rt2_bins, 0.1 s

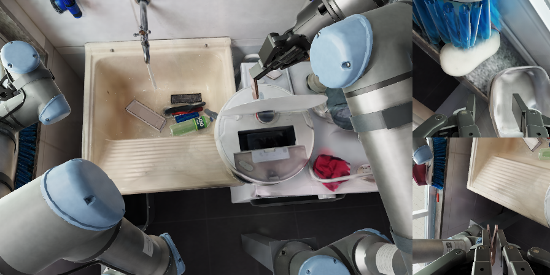R 453 -95 503, -19 62 -76, 20 -73 -65, 10. L 619 542 136, 16 37 -91, 66 64 38, 43. Camera 189 47 980, 27 -6 -96, -7 -100 4

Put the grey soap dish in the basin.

0 128 128 128 128 128 128 255 128 128 128 128 128 128 139
